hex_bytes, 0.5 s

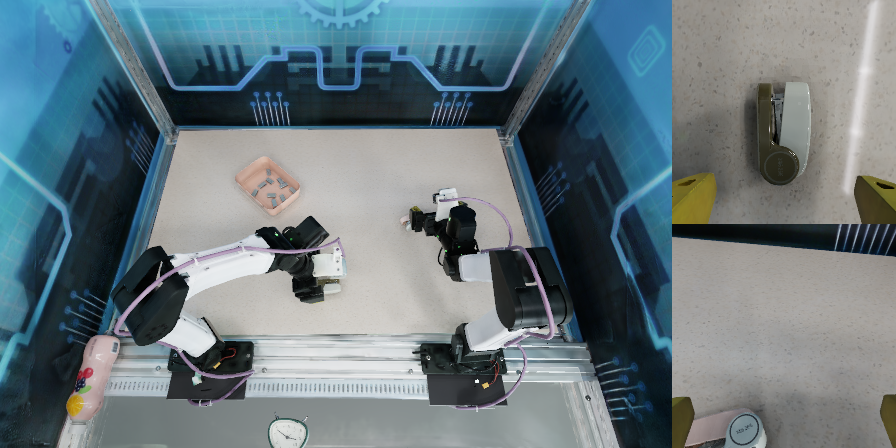R 270 861 553, -10 40 91, 99 -6 13, 93. L -47 884 347, 35 94 4, 10 0 -100, 71. Camera 944, 0 86 50, 100 0 0

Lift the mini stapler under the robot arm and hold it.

8008008008008008000008007FE8D280681880A3F5
